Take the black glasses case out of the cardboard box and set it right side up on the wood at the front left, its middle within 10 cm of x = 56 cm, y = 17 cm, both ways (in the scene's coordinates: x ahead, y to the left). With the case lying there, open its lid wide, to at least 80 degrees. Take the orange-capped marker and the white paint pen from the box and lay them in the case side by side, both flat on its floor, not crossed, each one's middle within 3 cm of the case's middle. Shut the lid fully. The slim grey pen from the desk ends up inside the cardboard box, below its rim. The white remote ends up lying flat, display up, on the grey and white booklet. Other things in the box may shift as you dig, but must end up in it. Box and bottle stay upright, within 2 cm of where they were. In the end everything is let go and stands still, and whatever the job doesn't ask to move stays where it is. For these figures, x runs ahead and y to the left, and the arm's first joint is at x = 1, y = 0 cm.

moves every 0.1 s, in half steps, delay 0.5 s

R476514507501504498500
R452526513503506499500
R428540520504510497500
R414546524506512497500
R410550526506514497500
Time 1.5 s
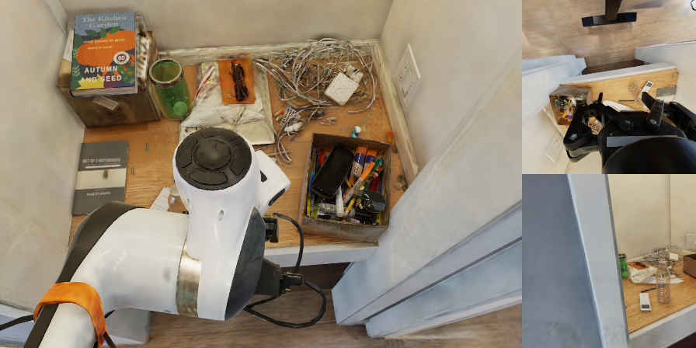C563 R482665304497600509400497507088e469561185

R415550526506514497500
R418548526506514497500
R421548527506514497500
R447534521506510497500
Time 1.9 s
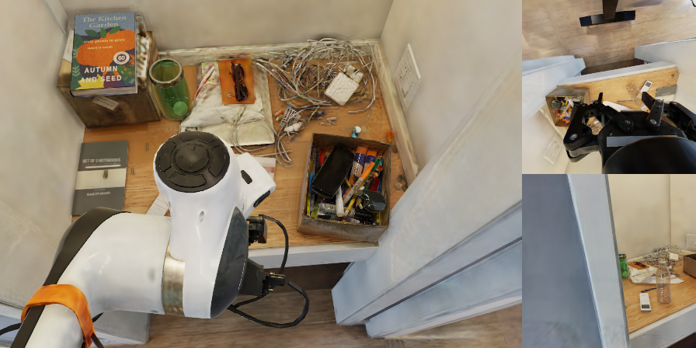C563 R474669305499599510401498510088e468561187

R445534522506510497500
R442536523506510497500
R429540525506512497500
R444532519504508497500
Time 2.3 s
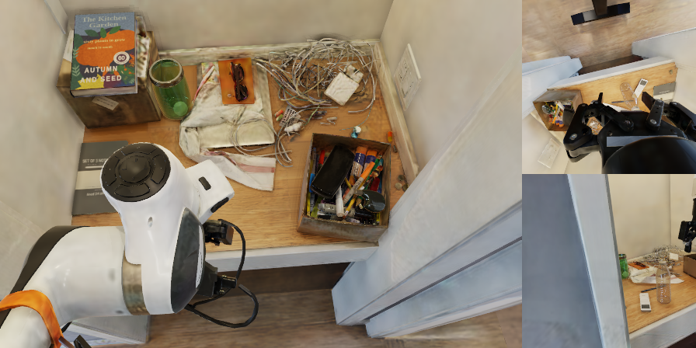C563 R461677308500599512401498516088e467561193

R443536526504510497500
R441538534506512497500
R430546539506512497500
R427556546509514496493
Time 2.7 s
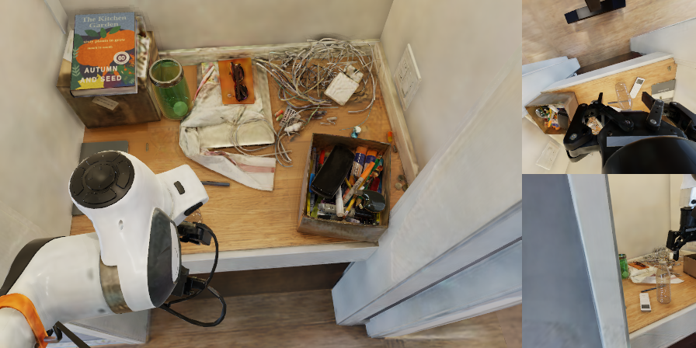C563 R452682311502599514402499521088e465561198

R426564551509514496493
R431568556511516497495
R451550544508512498500
R455554548510512499490
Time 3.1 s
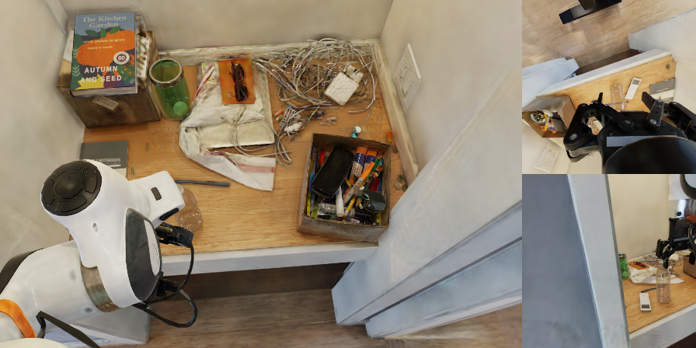C563 R443688313505599516403500526088e464562205

R460556553513514498490
R456566560515516497493
R457576561515516497492
R462578561513514498491
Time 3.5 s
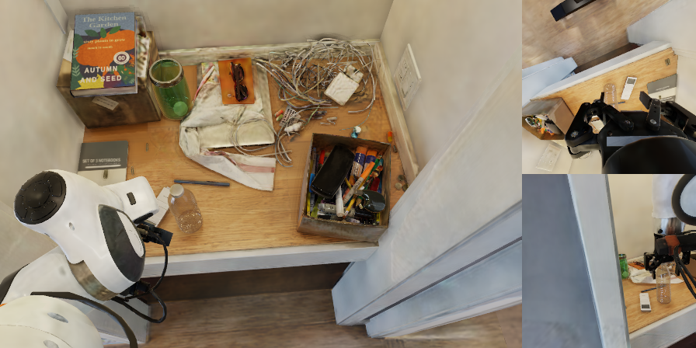C563 R434697318509598520405502532081e462565216

R468574558510514499494
R476562553510512499500
R483540543508508498500
R490532535507504499500
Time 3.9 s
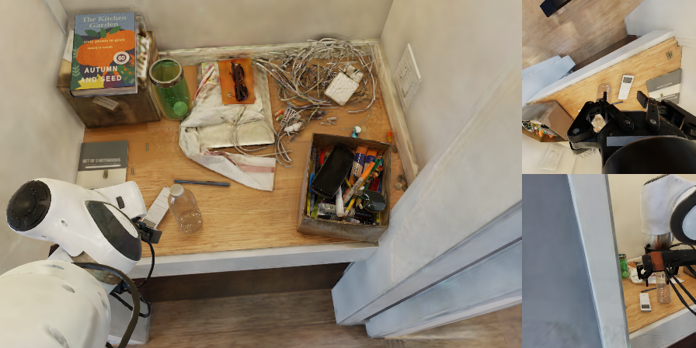C563 R428705323512596526408502539068e460569227

R494526531
R497524526
R498522524
R497522521
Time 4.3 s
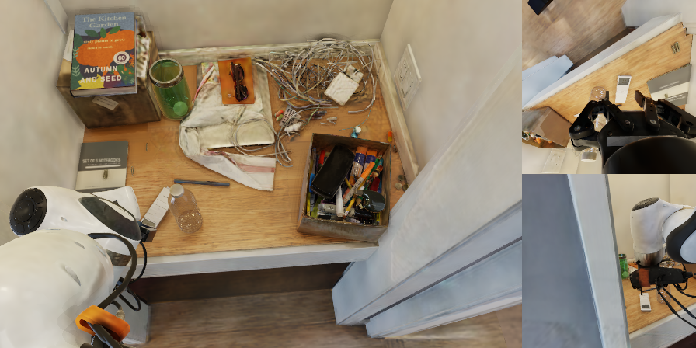C563 R425715328515595528410502544062e457575237

R497520521
R497520519
R497518519
R498512517
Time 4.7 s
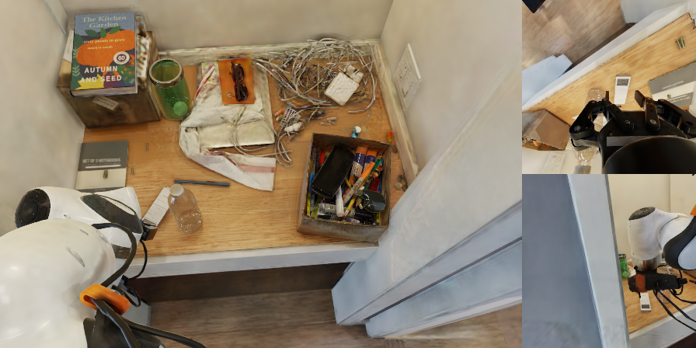C563 R425719331516595529411501545062e455578241

R496506516
R497502514
R496500511
R496500511
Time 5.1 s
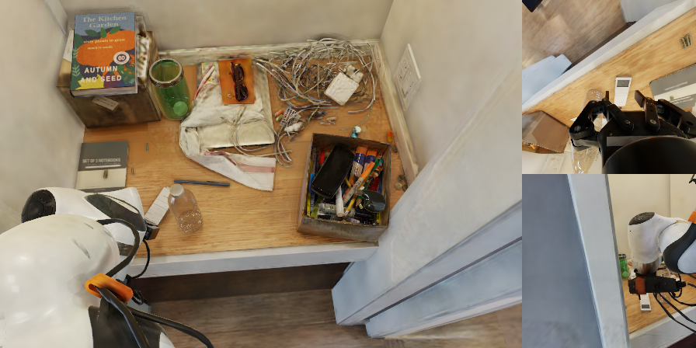C563 R425722332516595529411501545062e455579243

R497500510
R498500508
R499502506
hold
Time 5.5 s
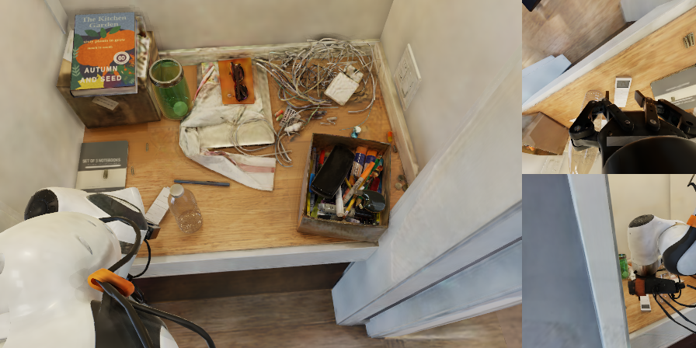C563 R425723333516594529411501545062e454580244

hold
hold
hold
hold
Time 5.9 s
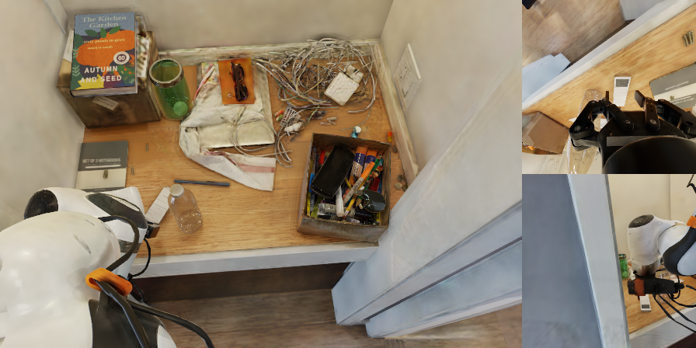C563 R424723334516594530411500545062e454580244

R497518505
R496532511
R495544513
R499546515
R500540516
R501532514
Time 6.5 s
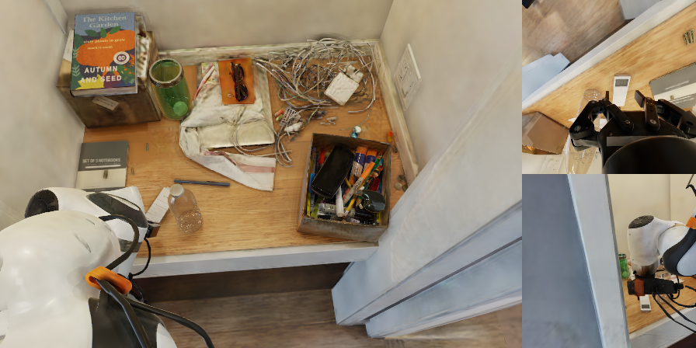C563 R424723334516594530411500545062e454581245

R501524514
R500520512
R500518509
R501518507
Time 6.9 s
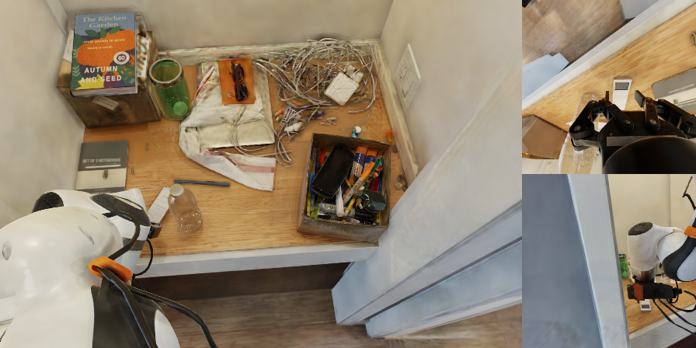C563 R424730336516594530411500545062e452585249

R501516507
R500510504
R500506504
hold
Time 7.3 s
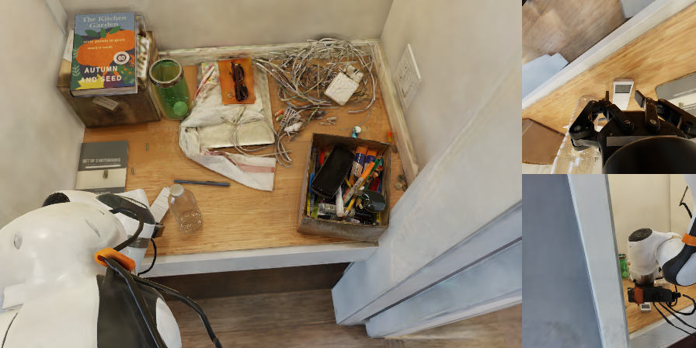C563 R425733337516594530411500545062e451587251

hold
hold
hold
hold
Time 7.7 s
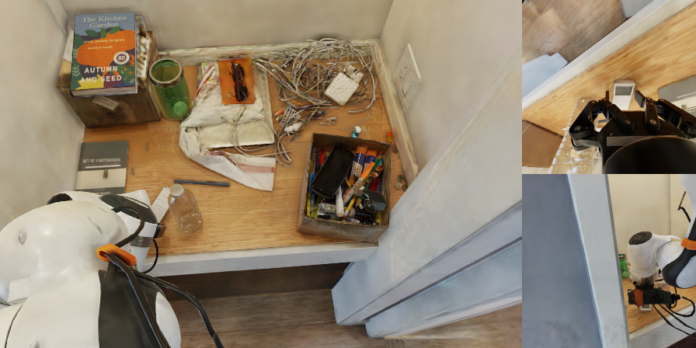C563 R425735337516594530411501545062e451589252

R500500500500502500460
R500500500500502500460
R500500500500500500460
R500500500500500500460
R500500500500500500460
R500500500500500500460
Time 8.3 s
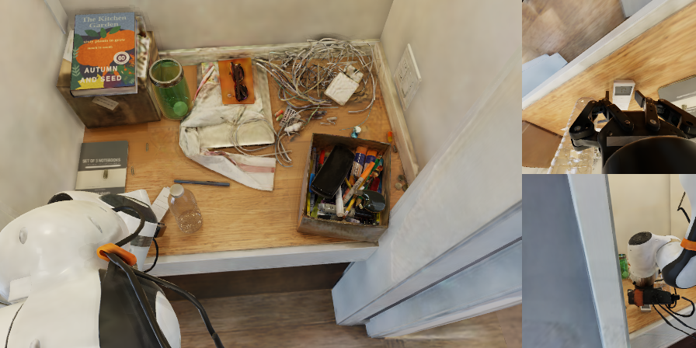C563 R425735338516594530411500545053e451589252

R500500500500500500460
hold
hold
hold
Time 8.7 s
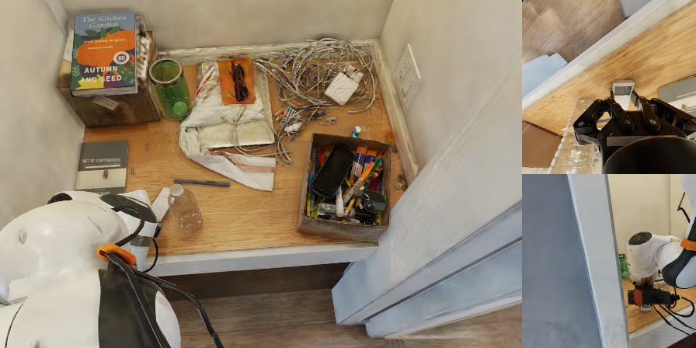C563 R425735338516594530411500545043e451589252

hold
R496470498
R495440497
R490412501
R487392502498496499490
R489396503496480498490
R495408502496464495490
R499426506494454494490
R499436511493450496490
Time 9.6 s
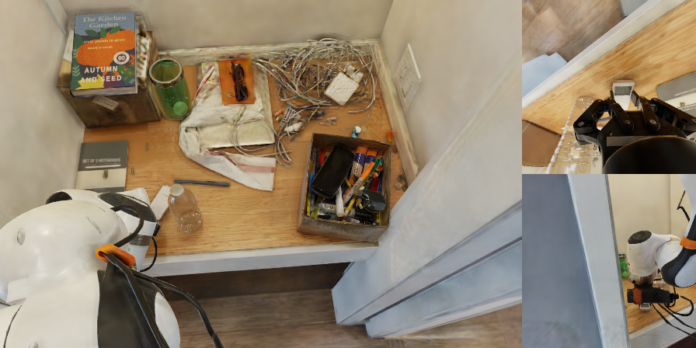C563 R423731340515594531411498546043e451587251

R493442517493448496490
R486444526496446500490
R479448534497444501490
R477454538497444501490
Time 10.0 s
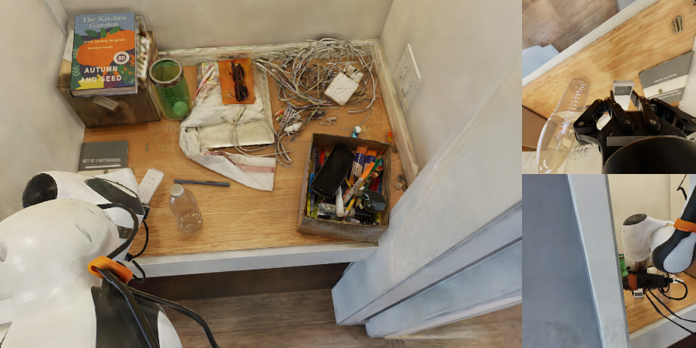C563 R420718344511593534406498533043e454583247

R472464542497444501490
R466476545497444501490
R462492548497444501490
R459506550497444501490
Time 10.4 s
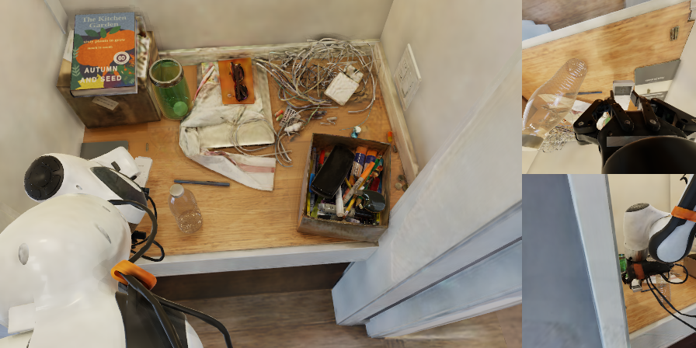C563 R418711349503594534400500508043e459581246

R458516552496444503490
R454524555495444502490
R454528555495444502490
R451528555495444502490
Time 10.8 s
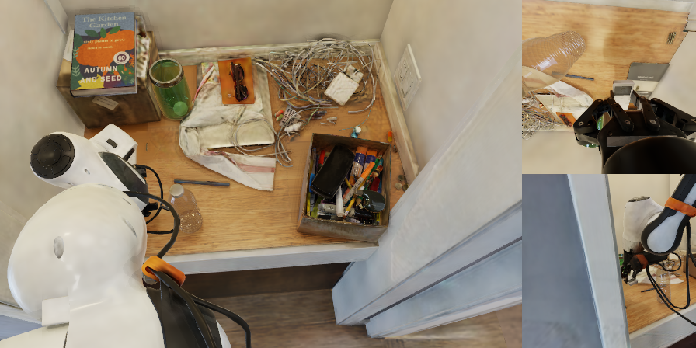C563 R414706355494594535402501480043e464583249

R448536554496448503490
R446542553496452503490
R445554545495460504490
R447560539495468504490
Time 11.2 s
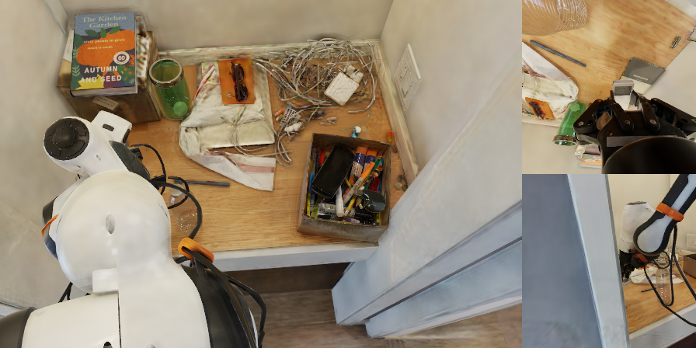C563 R408710363485594531413502451043e468592257

R454558534495474504490
R460548528496480503490
R470524522499486502490
R479516518499490502490
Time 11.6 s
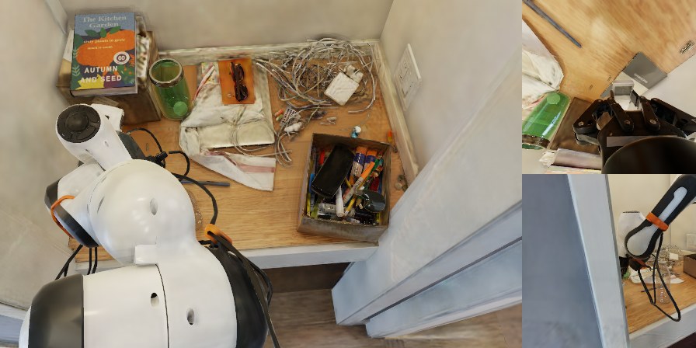C563 R402717368479594527425502434043e470602264

R486510513500494500490
R492510511
R494510511
R496508511
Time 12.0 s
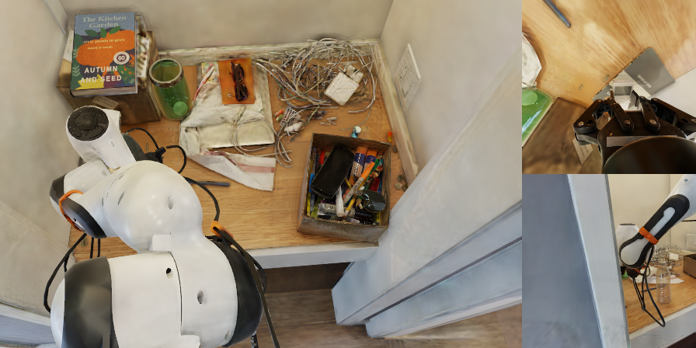C563 R396727371476594523432501427043e469613269

R499508511
R499508511
R500512509
R501512507
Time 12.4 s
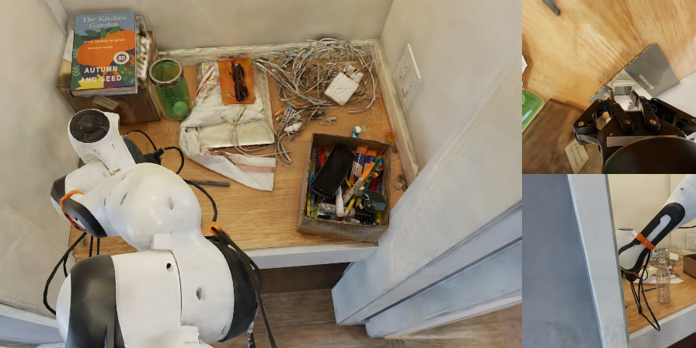C563 R394731372475594523432500426043e467617270

R501512507
R502512505
R503510504
R504510505
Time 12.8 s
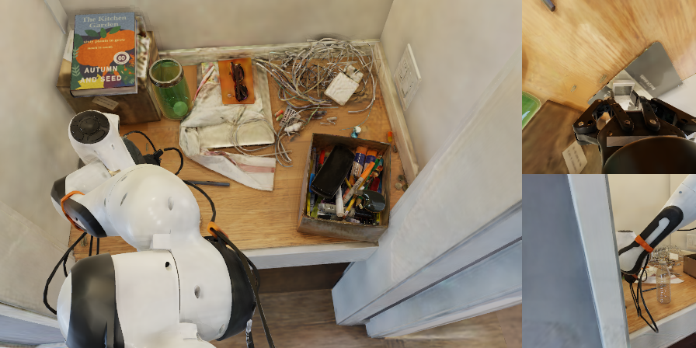C563 R394732373475594523432500426043e467618271

R505510503
R505510503
R505510503
R506510501
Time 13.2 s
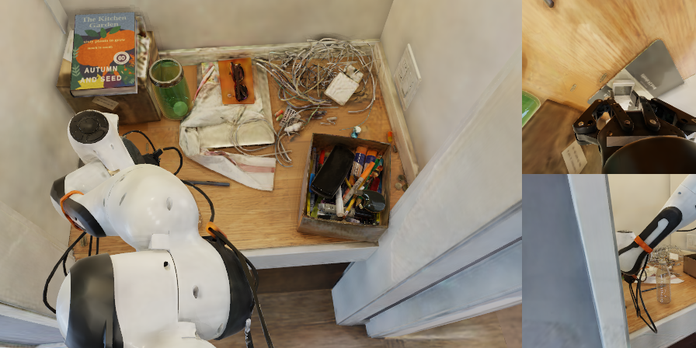C563 R393732373475594523432500426043e466619271

R506510501
R506510501
R506510501
R506510501498496499515
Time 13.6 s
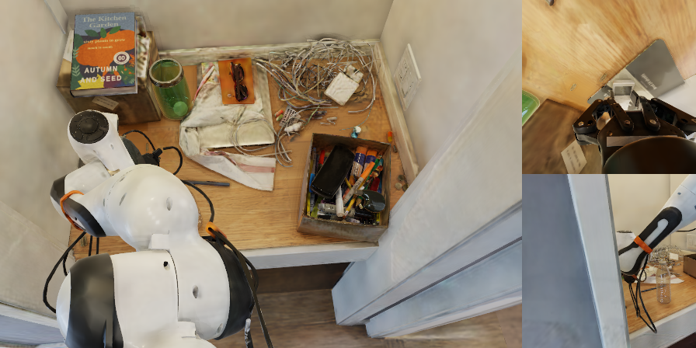C563 R393732373474594523433500426043e466619271

R506510501498496499515
R506508501498496499515
R505504503498498499508
R503494504
R500486504
R499486502
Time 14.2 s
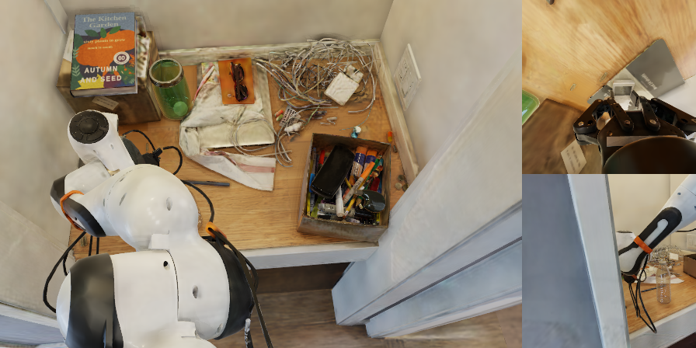C563 R393733373475594523433500425054e466620271

R497490496
R497492494
R497492494
R498494495
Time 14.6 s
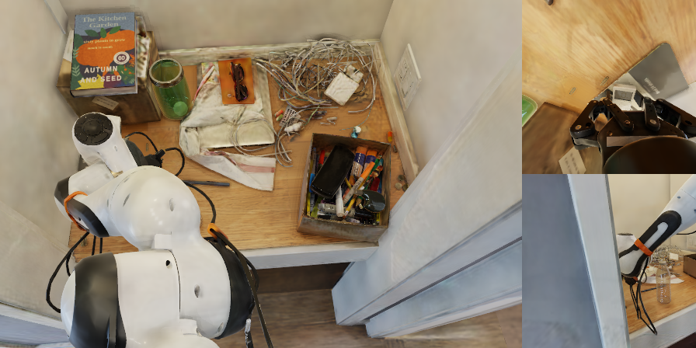C563 R394734374475594523434500425058e466621272

R500494496
R502496496
R502498496
R503500495
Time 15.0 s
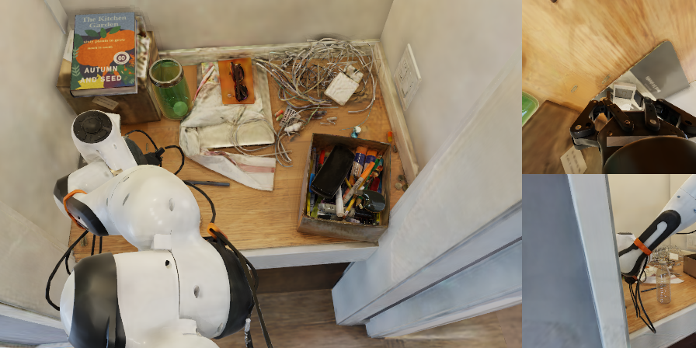C563 R394734374475594523434500425058e466621272

R501500494
R501502494
R502500496
hold
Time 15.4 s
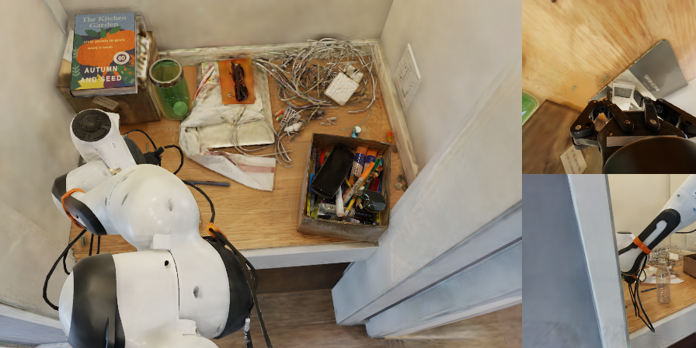C563 R394733374475594522434500425058e466620272

hold
hold
hold
hold
hold
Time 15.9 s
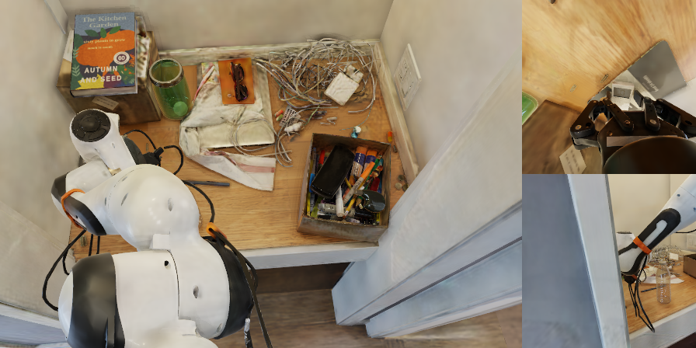C563 R394733373475594522434500425058e466620271

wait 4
R492496507494500506500
R487492511490500510500
R484490516486500513500
R485492519489500512500
R482502524489502512500
R479512525488502514500
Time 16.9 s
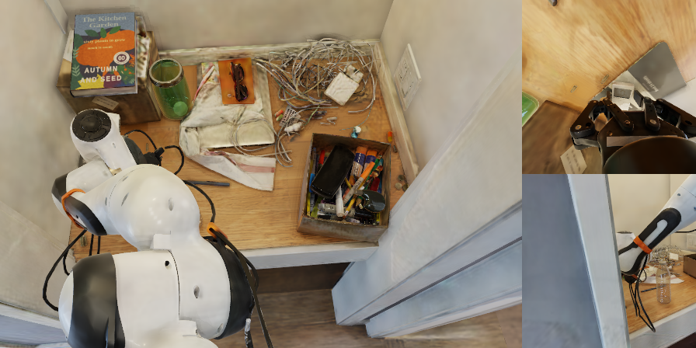C563 R394733373474594521434498425058e467620271

R477516529487502516500
R476516530487502516500
R481516531490502515500
R487514527492502511500
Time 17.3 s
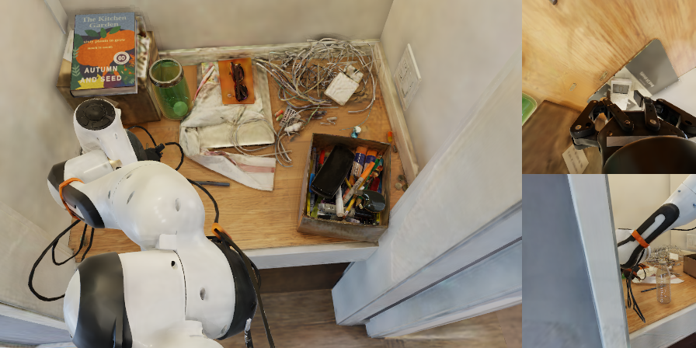C563 R393730374471594516434492425058e467621272

R490514522495502509500
R492514519497502505500
R494512515
R495512513
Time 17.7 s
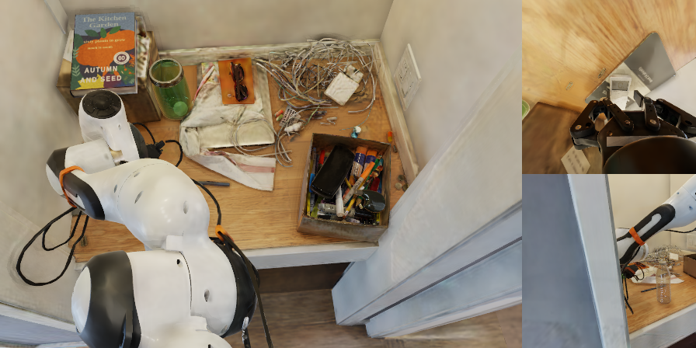C563 R391730375466593510435484426058e467625273

R497510514
R499506513
R500502512
R501498507
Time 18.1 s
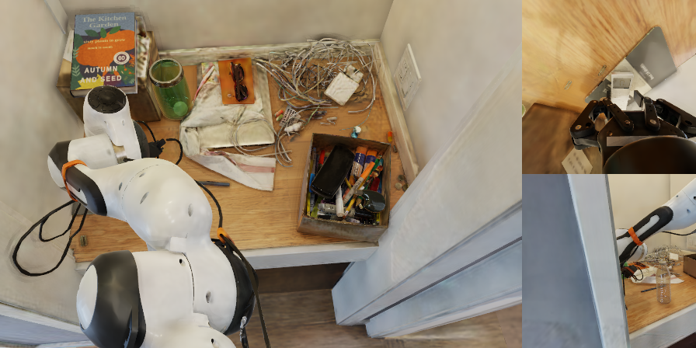C563 R390731376464593509435482426058e467628273

R499496502
hold
hold
R504500497
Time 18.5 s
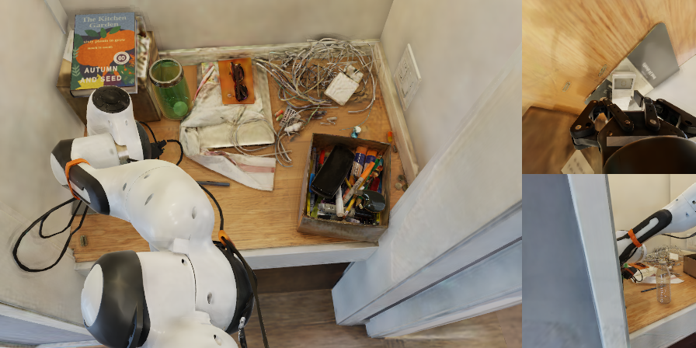C563 R390732377463592508435480427058e467630274

R505500498
R505500498
R505500498
R505500498
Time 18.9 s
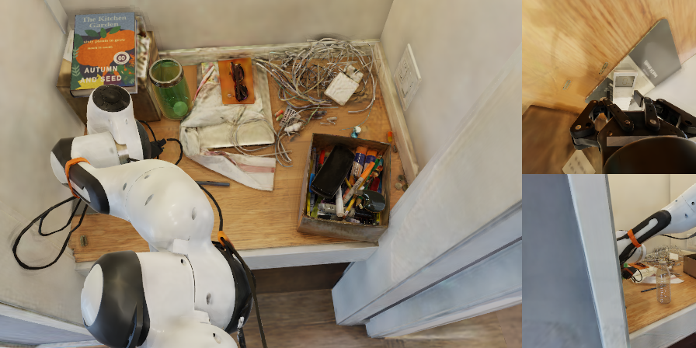C563 R389732378462592509435480427058e466631274

R505498498
R505498498
R504498497
R504498497
R504498497
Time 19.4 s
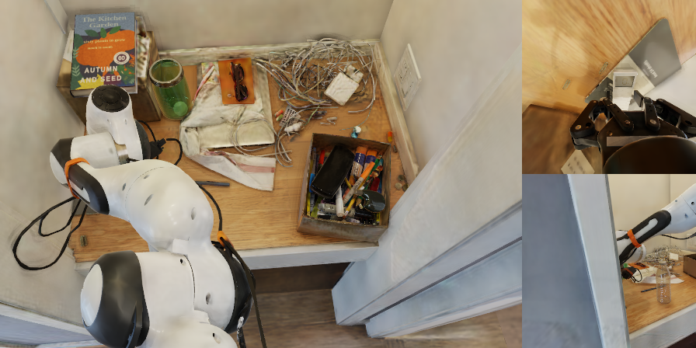C563 R389732378463592509435481426058e466631274

R504498497
R504498497
R504500497
R502500496
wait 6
R499500502500500500460
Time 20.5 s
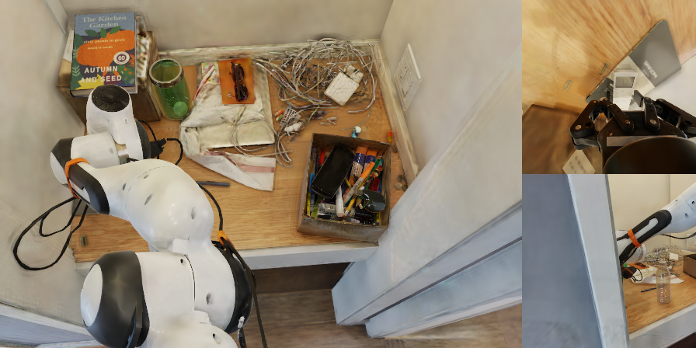C563 R390732378463593509435481427058e466631274

R499500502500500500460
R499500502500500500460
R499500502500500500460
R499500502500500500460
R499500502500500500460
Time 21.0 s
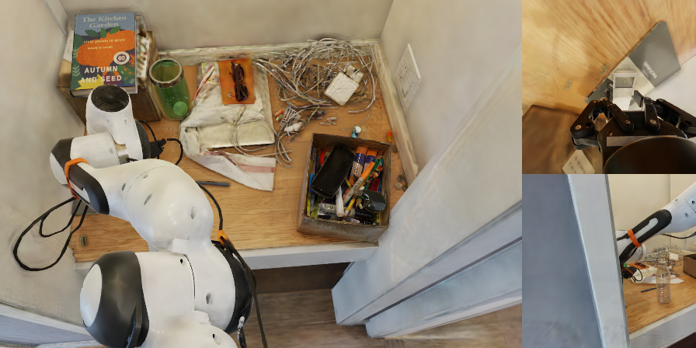C563 R390732378463593509435481427054e466630274

R499500502500500500460
hold
hold
hold
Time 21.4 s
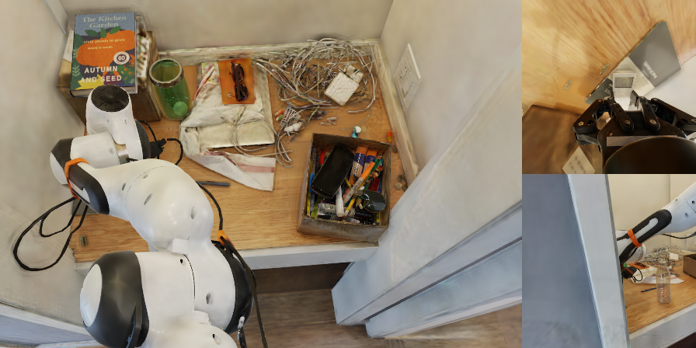C563 R390732378463593509435481427043e466630274

hold
R503482490
R508462481
R511462456506492497490
R512466432514484492490
R511480413520478488490
R511492406520478488490
R511496417516482491490
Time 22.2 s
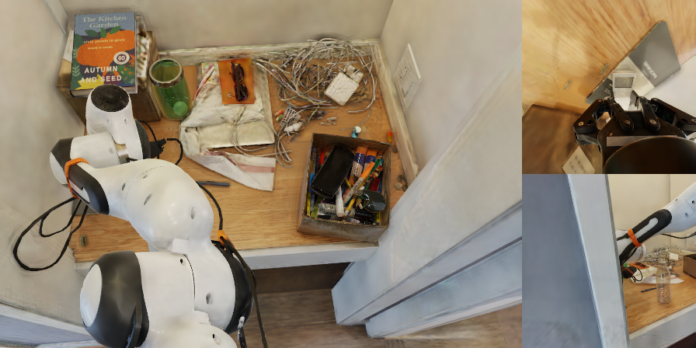C563 R390731377464593509435481427043e467628273

R511502431514486492490
R507504445513488493490
R503506456514490496490
R498502467512492500490
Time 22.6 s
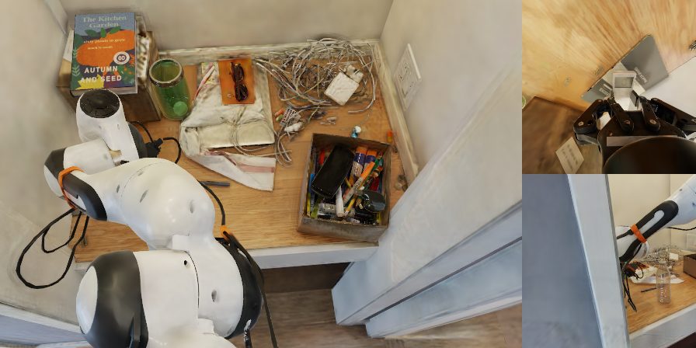C563 R391728369468594512441490420043e470620271

R492504477509494500490
R488504484506496501490
R484504491505498503490
R482506495507498504490
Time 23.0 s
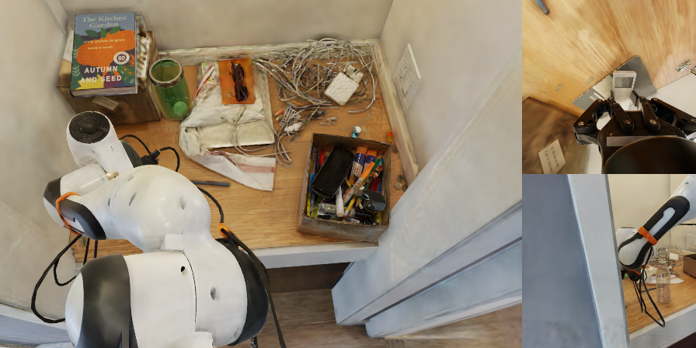C563 R393730360472595515446497416043e471613269

R482508495507500504490
R481510494505500503490
R482508495
R482506495
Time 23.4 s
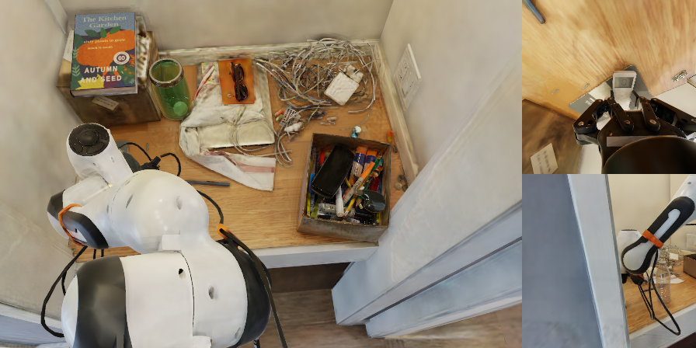C563 R393732358473595515448498415042e471612268

R482506495
R482506495
R482506495
R482506495
